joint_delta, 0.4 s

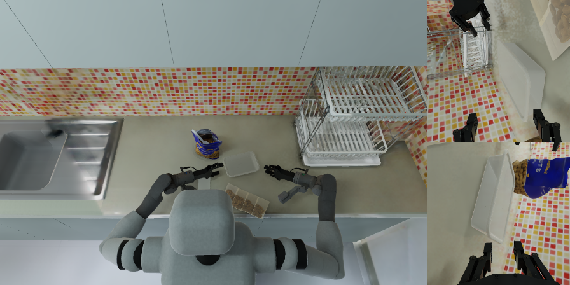R joints -3 43 9 -86 -47 -68 18, 425 -266 74, 47 81 -34, 17 29 94, 29. L joints -13 35 35 -104 54 -30 -18, 422 -33 87, 38 -89 -24, -6 23 -97, 72. Camera -120 -24 1184, 54 1 -84, 0 -100 -1

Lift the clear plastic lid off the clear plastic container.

R506486492514456497457499 L496490506509508501502500
